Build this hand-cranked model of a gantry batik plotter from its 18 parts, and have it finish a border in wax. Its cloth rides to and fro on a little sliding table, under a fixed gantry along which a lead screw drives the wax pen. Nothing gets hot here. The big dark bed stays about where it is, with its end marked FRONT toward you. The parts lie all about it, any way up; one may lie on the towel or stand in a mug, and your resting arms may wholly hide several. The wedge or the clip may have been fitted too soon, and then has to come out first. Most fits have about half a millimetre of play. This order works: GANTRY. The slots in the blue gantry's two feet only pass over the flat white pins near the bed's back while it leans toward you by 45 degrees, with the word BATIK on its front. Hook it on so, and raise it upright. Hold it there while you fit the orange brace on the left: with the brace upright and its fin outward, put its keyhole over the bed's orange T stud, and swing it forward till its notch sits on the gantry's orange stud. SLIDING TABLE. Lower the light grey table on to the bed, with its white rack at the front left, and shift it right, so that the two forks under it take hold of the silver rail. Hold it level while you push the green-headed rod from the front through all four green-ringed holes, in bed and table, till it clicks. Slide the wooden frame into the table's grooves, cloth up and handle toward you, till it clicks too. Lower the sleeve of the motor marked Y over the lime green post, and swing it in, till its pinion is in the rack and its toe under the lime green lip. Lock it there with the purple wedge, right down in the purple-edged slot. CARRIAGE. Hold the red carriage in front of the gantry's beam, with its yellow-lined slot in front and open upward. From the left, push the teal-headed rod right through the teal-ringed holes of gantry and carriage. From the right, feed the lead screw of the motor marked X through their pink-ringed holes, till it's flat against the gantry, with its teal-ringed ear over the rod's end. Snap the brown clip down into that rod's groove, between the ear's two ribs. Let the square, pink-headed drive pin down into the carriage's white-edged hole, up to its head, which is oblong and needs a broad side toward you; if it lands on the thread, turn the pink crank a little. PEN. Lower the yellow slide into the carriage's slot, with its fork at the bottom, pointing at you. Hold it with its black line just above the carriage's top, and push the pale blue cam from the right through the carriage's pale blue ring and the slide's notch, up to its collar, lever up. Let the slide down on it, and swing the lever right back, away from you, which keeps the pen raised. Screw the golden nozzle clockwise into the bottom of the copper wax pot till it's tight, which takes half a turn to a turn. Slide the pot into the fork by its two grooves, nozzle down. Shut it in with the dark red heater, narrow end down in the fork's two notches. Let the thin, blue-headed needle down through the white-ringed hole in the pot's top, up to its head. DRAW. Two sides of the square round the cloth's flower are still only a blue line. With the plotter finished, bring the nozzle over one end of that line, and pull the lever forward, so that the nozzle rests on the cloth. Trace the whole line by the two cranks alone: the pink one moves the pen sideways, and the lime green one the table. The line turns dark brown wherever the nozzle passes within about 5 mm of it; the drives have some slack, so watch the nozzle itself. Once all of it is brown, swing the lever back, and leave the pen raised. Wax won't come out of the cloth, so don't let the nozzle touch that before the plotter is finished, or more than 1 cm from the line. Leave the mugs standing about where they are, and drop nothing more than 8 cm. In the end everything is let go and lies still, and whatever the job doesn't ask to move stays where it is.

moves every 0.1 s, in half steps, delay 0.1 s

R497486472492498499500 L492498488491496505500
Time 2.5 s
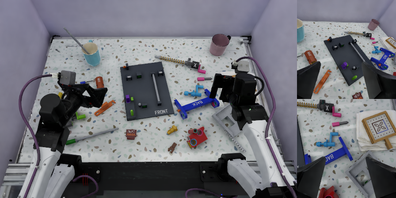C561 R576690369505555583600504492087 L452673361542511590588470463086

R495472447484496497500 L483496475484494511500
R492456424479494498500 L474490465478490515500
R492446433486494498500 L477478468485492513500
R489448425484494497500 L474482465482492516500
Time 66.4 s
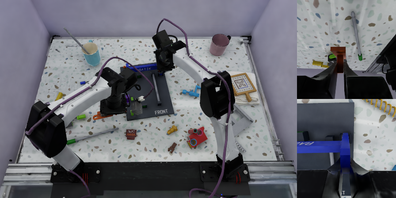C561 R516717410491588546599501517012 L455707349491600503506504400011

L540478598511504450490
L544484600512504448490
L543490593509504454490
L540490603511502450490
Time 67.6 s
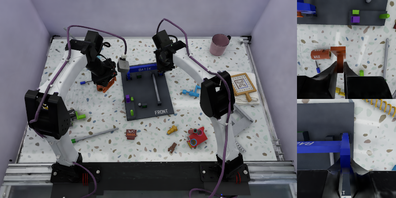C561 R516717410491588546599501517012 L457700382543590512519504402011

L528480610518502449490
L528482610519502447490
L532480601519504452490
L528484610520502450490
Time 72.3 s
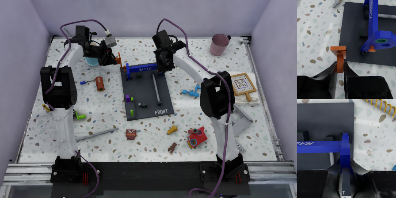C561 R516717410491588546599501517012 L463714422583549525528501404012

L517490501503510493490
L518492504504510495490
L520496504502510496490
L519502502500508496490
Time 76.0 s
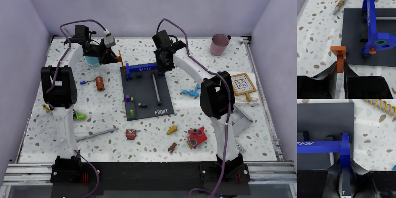C561 R516717410491588546599501517012 L464712423586545523523506403012

L491534490487494510490
L491534490487494510490
L491534490487494510490
L491534490487494510490
L491534490487494510490
L491534490487494510490
L491534490487494510490
L491534490487494510490
L491534490487494510490
L491534490487494510490
L491534490487494510490
L491534490487494510490
L491534490487494510490
L491534490487494510490
L492508492487494510490
L495482496490492509490
L497470497492492509490
L498460499492492508490
L487456499496492505490
L478450501501494503490
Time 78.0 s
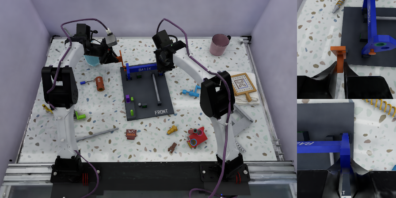C561 R516717410491588546599501517012 L465712423584549523524504403012

L469462495500494500490
L463472490501494498490
L464474497505494498490
L469478502509496500490
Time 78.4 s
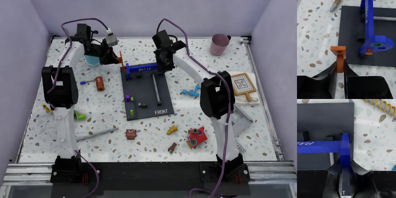C561 R516717410491588546599501517012 L464712421585548522524501403012

L476488500506494502490
L480496502502494505490
L482494507504494506490
L483484514507494505490
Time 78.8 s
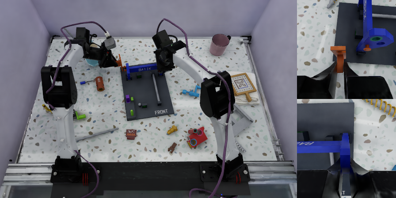C561 R516717410491588546599501517012 L463716419585548521524498403012

L485488513507494505490
L487494514505494504490
L486494511505494504490
L486496511504494506490
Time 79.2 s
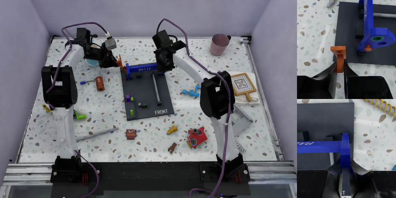C561 R516717410491588546599501517012 L464717420585548521524499403012

L484498511504494506490
L483498510502494505490
L483498510502494505490
L483498510502494505490
L483498510502494505490
L483498510502494505490
L483498510502494505490
L483498508502494505490
L483498508502494505490
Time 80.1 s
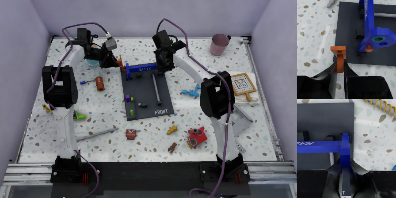C561 R516717410491588546599501517012 L464717420585548521524499403012

L485498509502494505490
L486498507504496506490
L491498507504496506490
L491498505504498506490
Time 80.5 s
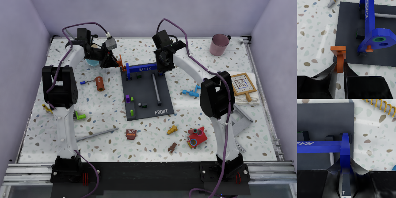C561 R516717410491588546599501517012 L464717420585548521525499403012

L491498505504498506490
L491498505502498505490
L492498503
L493498501
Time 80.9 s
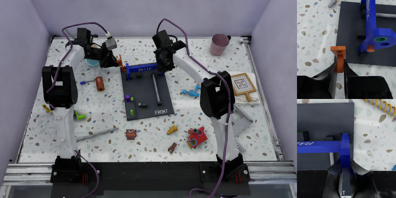C561 R516717410491588546599501517012 L464717421585548522525500403012

L493498501
L494498499
L496498498
hold
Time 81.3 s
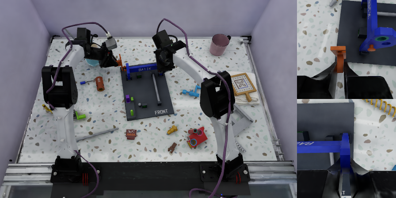C561 R516717410491588546599501517012 L463717421584549523526501403012

hold
hold
hold
hold
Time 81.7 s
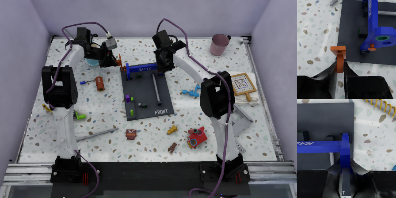C561 R516717410491588546599501517012 L463717421583550523526502403012

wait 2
L504496502501498498490
L508494508
L510494507
L514494508
L518494508
L523494508
L528494506
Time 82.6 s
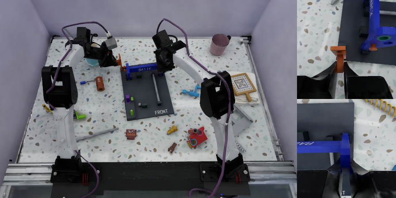C561 R516717410491588546599501517012 L463717421583551524527501404012

L529494508
L528496506
L526498505
L526498505
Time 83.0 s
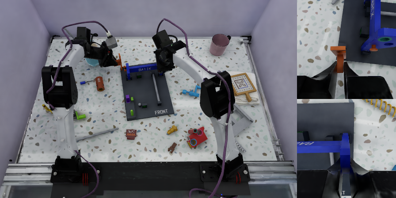C561 R516717410491588546599501517012 L463717422582552525529500404012

L527498503
L527498503
L527498503
L523498501
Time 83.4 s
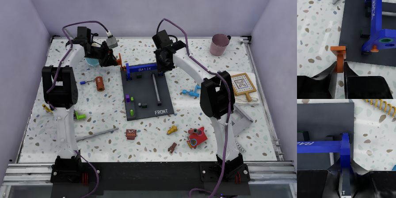C561 R516717410491588546599501517012 L463717423581552526529502404012

L519500497
L516500494498502495490
L516500494498504495490
L514500493498504495490
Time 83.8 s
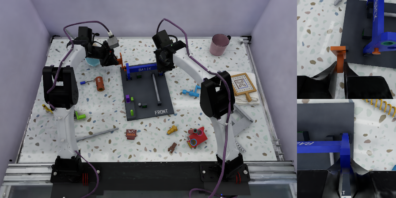C561 R516717410491588546599501517012 L464717423581552527530502405012

L513500495498504495490
L513500495497504497490
L513500495497504497490
L513500495497504497490
L513500495
L513500495
L513500495
L511500494
L511500494
L511500494
L511500494
L504498491498504495490
L496496489497506492490
L493494491499506493490
L491490492499506493490
L487488494499504493490
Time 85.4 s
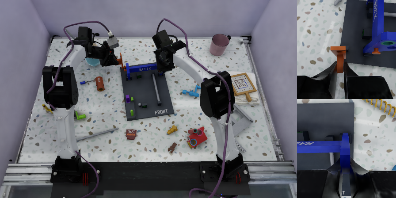C561 R516717410491588546599501517012 L464717423581552527529503404012

L482484496500504491490
L484480497501504492490
L483476499501504492490
L486472498501502492490
